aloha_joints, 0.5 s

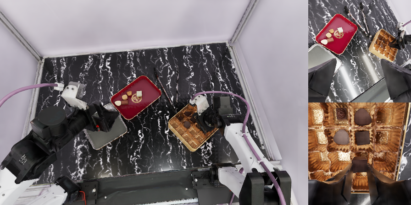R joints -2 69 36 -34 -19 -33, 236 -277 69, 40 31 -86, 59 -81 -1, 28. L joints -41 55 67 -35 -3 -26, 234 105 330, 74 -54 -40, -41 -83 37, 87. Camera -19 -45 915, 41 -3 -91, -9 -100 -1
[-0.707, 0.964, 1.164, -0.617, -0.058, -0.450, 1.00, -0.042, 1.197, 0.633, -0.589, -0.328, -0.584, 0.32]

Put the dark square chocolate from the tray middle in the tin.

[-0.707, 0.964, 1.164, -0.617, -0.058, -0.450, 1.00, -0.044, 1.196, 0.631, -0.562, -0.326, -0.584, 0.16]
